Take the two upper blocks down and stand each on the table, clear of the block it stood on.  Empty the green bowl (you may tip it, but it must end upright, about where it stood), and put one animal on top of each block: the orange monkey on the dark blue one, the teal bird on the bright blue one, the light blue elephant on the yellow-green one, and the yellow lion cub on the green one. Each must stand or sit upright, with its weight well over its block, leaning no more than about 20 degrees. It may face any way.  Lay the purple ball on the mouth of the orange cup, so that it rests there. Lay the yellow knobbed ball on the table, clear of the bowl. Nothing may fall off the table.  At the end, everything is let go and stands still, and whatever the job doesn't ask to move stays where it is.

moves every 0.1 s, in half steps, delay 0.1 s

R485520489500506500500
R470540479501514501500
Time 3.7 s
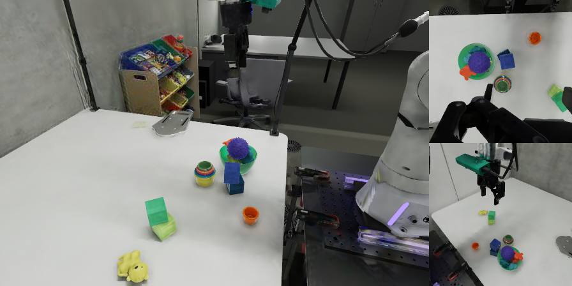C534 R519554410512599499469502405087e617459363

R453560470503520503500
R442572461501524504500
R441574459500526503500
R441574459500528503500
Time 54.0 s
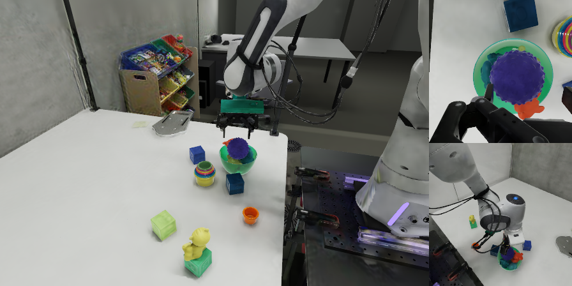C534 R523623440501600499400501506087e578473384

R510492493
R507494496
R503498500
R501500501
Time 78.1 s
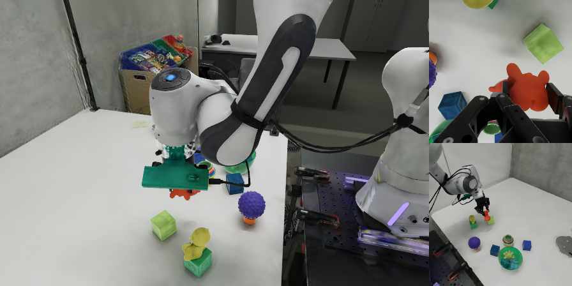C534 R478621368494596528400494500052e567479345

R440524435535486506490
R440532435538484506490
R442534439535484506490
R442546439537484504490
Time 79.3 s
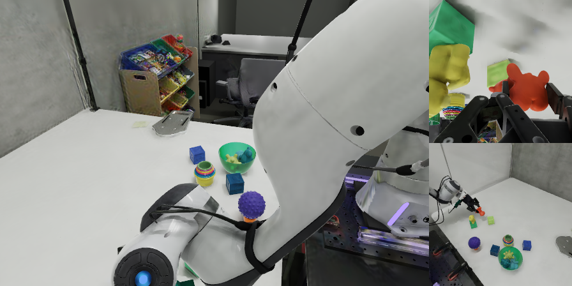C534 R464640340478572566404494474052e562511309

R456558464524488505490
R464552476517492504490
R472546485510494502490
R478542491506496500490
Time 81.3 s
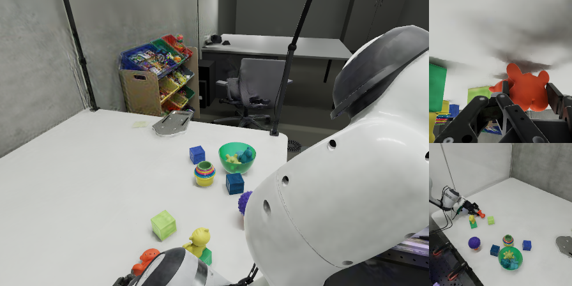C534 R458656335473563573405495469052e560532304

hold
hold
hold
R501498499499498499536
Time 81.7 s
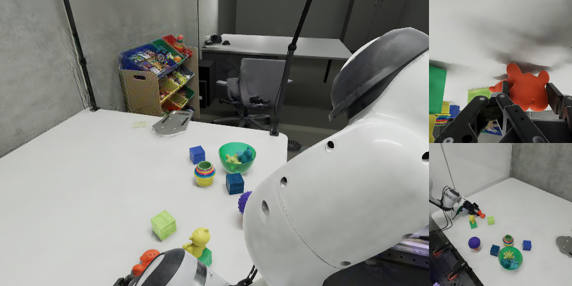C534 R458656335473563573405496469052e559532304

R503498497500498500536
R501498499500498500536
R501498499500498500529
R506488489500498500520
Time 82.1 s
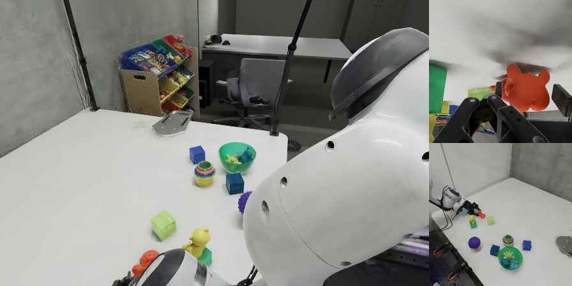C534 R458656335473563573405496469080e560532304

R509476478500500500512
R514462468493502498500
R519448461487506495500
R518452481475512490500
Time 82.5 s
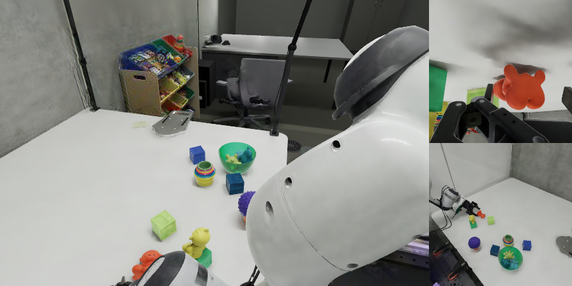C534 R458654331473565571405495469087e559530304

R517460501464518487500
R516472523455520484500
R511480530450520484500
R511484530447520484500
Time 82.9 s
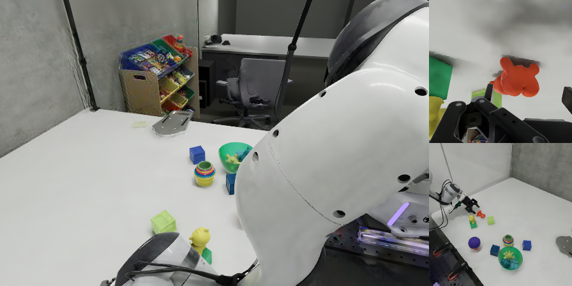C534 R457650331484578561402497478087e556522311

R513486523447520484500
R516486518448520485500
R515486513450520487500
R515488513451518485500
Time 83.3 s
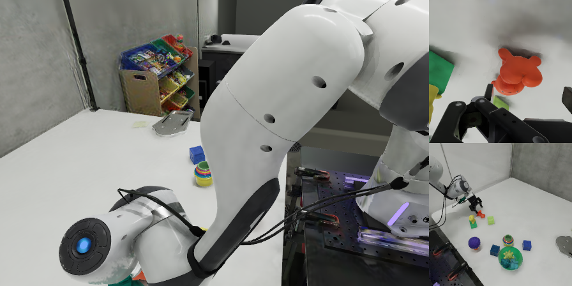C534 R456649336497592540401501490087e549514325

R515488513451518485500
R515490516451520485500
R515488516452520487500
R513488518454520485495
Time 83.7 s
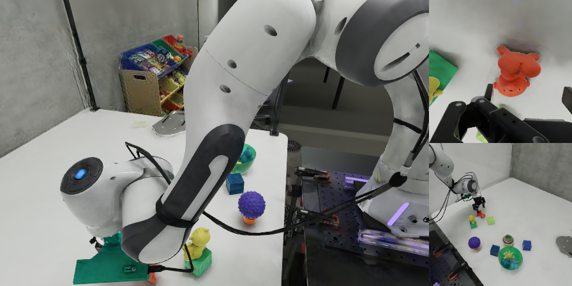C534 R455648339506599515400506499087e544510340

R514488515454520482495
R511488515454520482500
R508490514454520482500
R508494514458518484500
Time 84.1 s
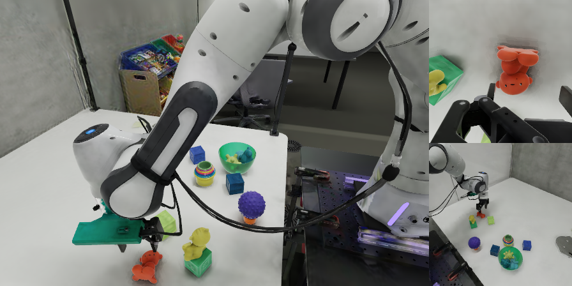C534 R455646342513598489401514507082e542510354

R505500512461516484500
R505508506468514486500
R504514504471514486500
R503516503471514486500
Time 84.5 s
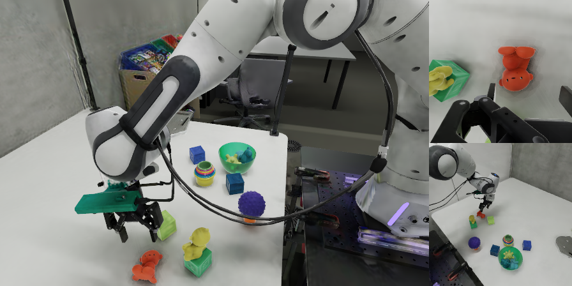C534 R455643345517593469403521511082e541511365

R503516503471514486500
R504516502479510489500
R506518500489506491500
R509518495496504493500
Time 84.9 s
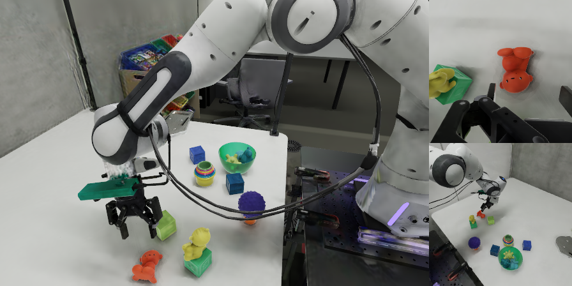C534 R454643347518588456404526513082e540515371

R509518489500502494500
R512518489502502493500
R513518493503502494500
R510518496503502494500
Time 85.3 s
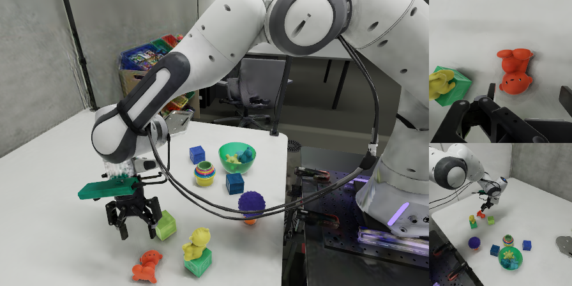C534 R455644346519587455405527512082e540516372

R507512499504502496500
R503506503
R501502504
R500498506
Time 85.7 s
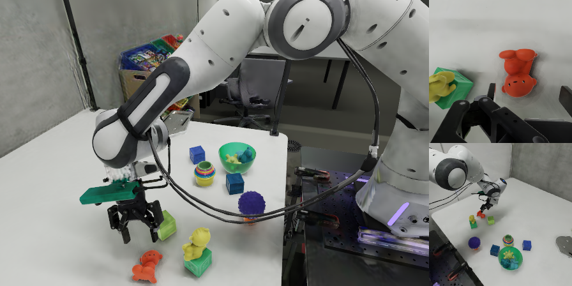C534 R455645345520587456405528513082e539517371

R501498504
R501498504
hold
hold
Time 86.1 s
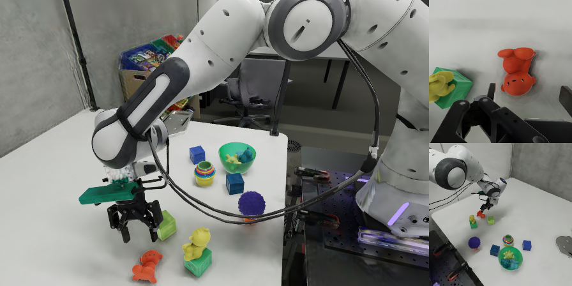C534 R455646346521588457405529513082e539518371

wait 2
R503514494494500497500
R506530489489502494500
R506542483489502494500
R501548480489504497500
R498546477490504498500
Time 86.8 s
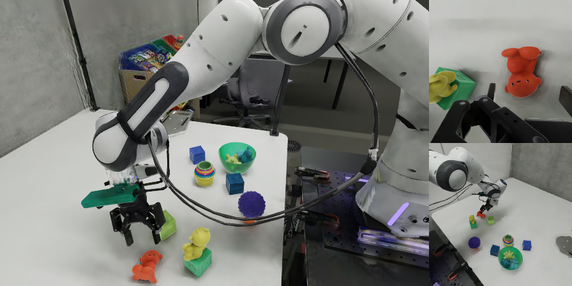C534 R458649345524586455406532513082e538520371

R494530479490502501500
R492524480491502502500
R491518481493502504500
R491518481493502504500
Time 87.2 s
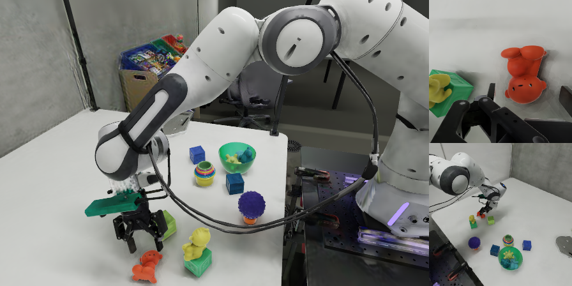C534 R459654343525585454407534513082e537523371

R491520481493502504500
R492522480494502505500
R492524480496502504500
R489520483497502506500
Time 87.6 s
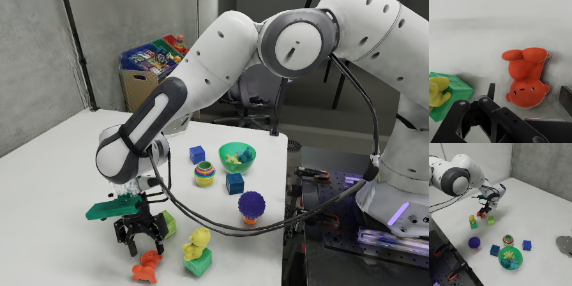C534 R460656342526585453407535512082e537525370

R486516485495502507500
R485512489495502507500
R485508492495504507500
R485508492495504507500
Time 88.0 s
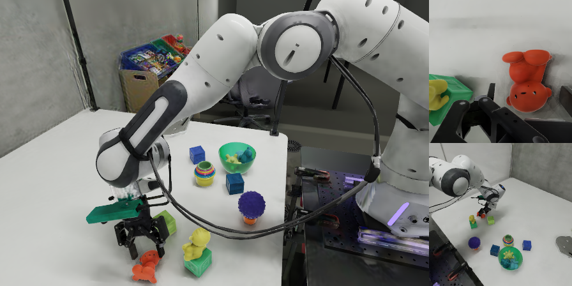C534 R460656341525585453407535512082e537525370

R488508492495504507500
R490508493496502504500
R496506496
R496502498
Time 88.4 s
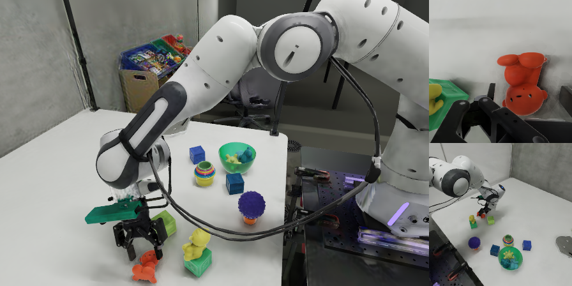C534 R458657340523585452407533514082e537526370

hold
hold
hold
hold
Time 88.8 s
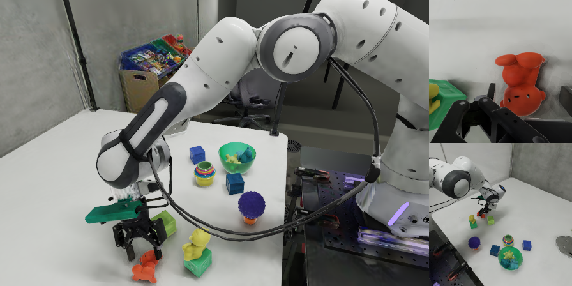C534 R458657340522584451406532513082e537526371

hold
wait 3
R503500500500498500460
R503502500500498500460
R503502500500500500460
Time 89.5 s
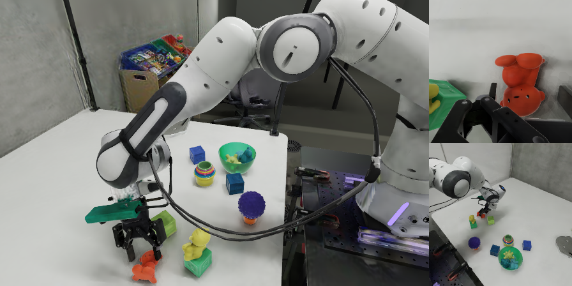C534 R458657340522584451406532513070e537526371

R503500500501500499460
R503500500501500499460
R500500500501500499460
R500488500501500499460
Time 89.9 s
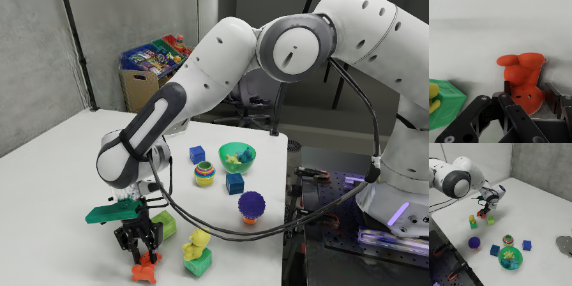C534 R458657340523584451406532513048e537526371

R500476500501500499460
R500452500501500499460
R503430500
R506434500
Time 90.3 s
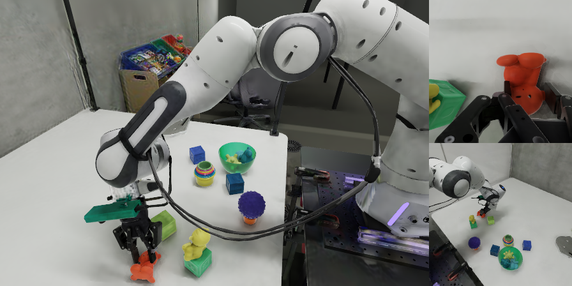C534 R456655340522584451406532512048e537525371

R511448500
R518468499
R523482501
R520490501
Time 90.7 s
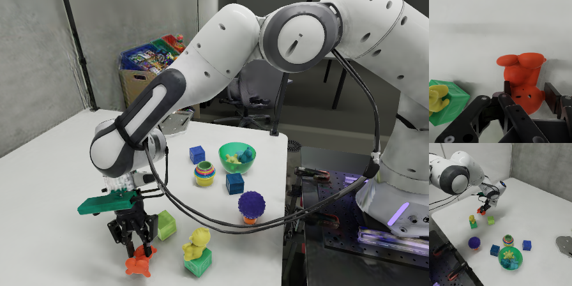C534 R456649340522584451406532512048e538521371

R515492502
R507494505
R501498504
hold
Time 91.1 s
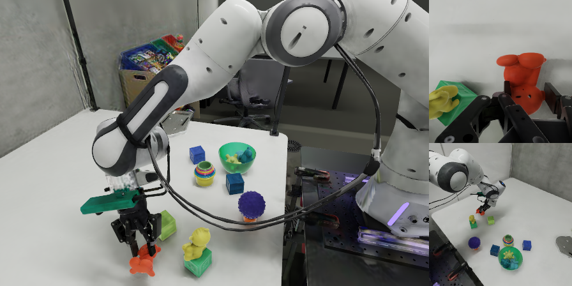C534 R458648340523584452406533513048e538519371

R497502500
R496502498
R496502498
R496502498
R496502498
R496502498
R496502498
R496502498
R508484514511502498490
R520464531521504494490
R536440548536506489490
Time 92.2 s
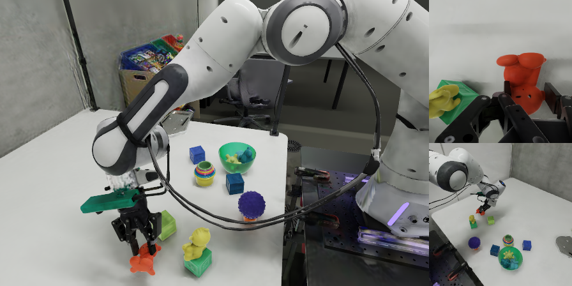C534 R458647341523585453407534515048e539517369

R553422560546506485490
R566416569550508481490
R576418574552508480490
R583432579552508480490
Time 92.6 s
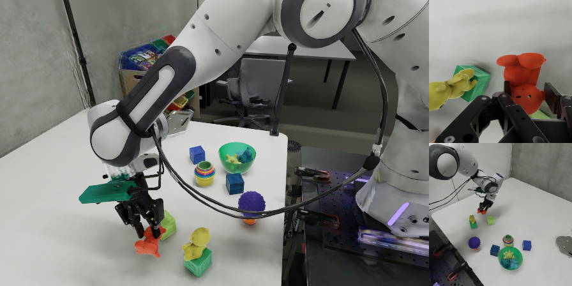C534 R464635351529592475411536529048e543506363

R584446580552508480490
R570466561537506485490
R568476562537504485490
R569482569539504483490
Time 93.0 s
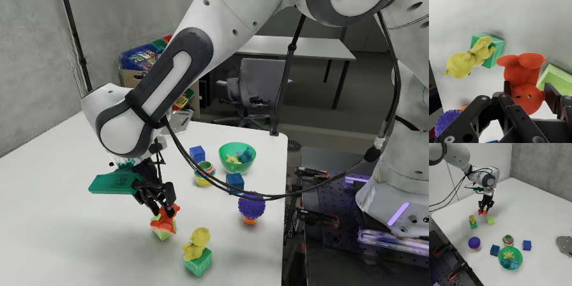C534 R472630360535593491415536540048e547499358

R558486561533504486490
R560490562535504487490
R564490566536504486490
R558492561532502487490
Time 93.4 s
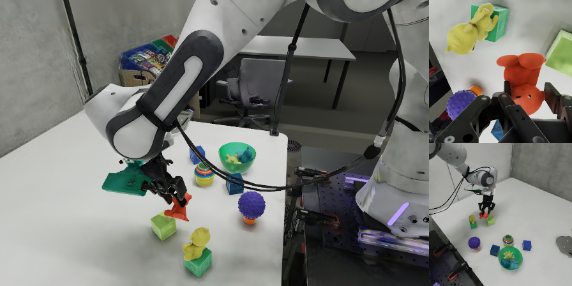C534 R481629370542590507420533550048e548497355

R561492563535502487490
R565492568537504485490
R558492561533502486490
R558492563536502486490
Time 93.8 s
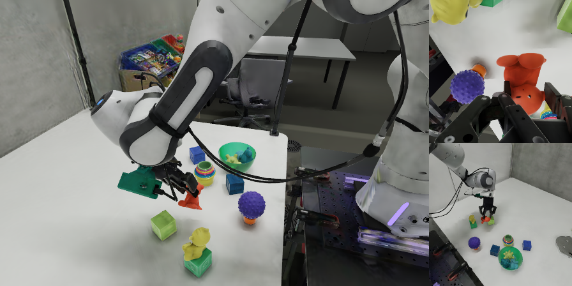C534 R489629380548585520424529558048e549496352

R561492569537502485490
R553494560533502486490
R554498565535502487490
R556502570537502485490
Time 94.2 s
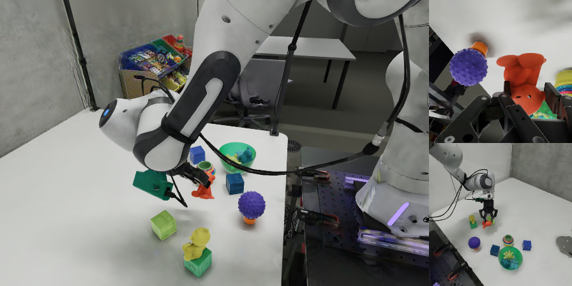C534 R496627387554579530428524565048e549496350

R548504564533500486490
R550506566535502484490
R552504572539502483490
R545504564535500484490
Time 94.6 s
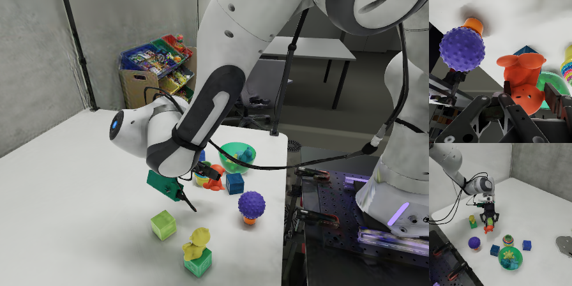C534 R504627397560569541432517571048e549498347

R547504569537500485490
R549504571539500483490
R543502564535500484490
R544508566535500484490
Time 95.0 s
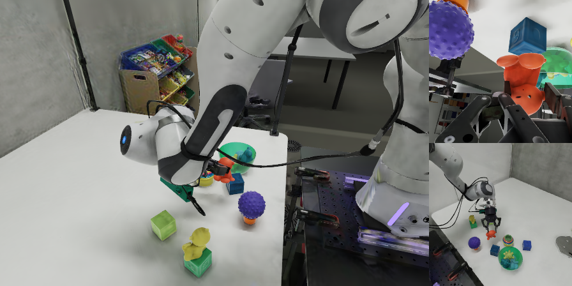C534 R512627406566557549436509576048e547502345

R541510563533500486490
R537512561532500484490
R526510546523498487490
R513520532517496489490
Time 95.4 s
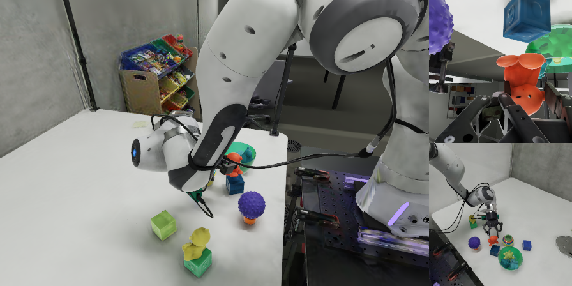C534 R519628414571546554439501579048e545507343

R501526521512494492490e484548482
R494530514507494493490e487548482
R490532512506494495490
R490534509502494496490
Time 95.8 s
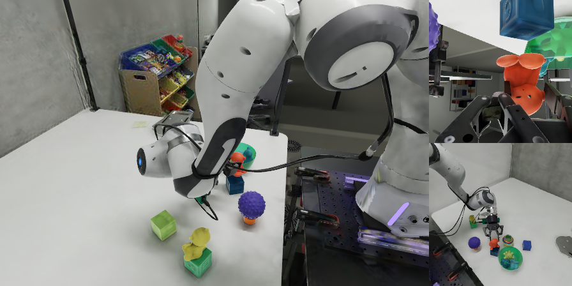C534 R521630416571541556439499579048e543512341

R490536509502496496490
R490536509
R488536508
R490534507e491540490
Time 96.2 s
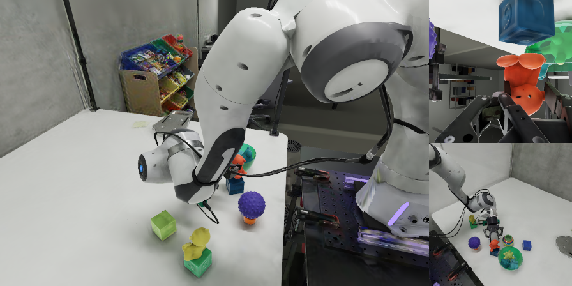C534 R521633416572540557438498579048e542515340

R490530507e493534490
R488524508
R487520507497494497490
R488518505497494497490
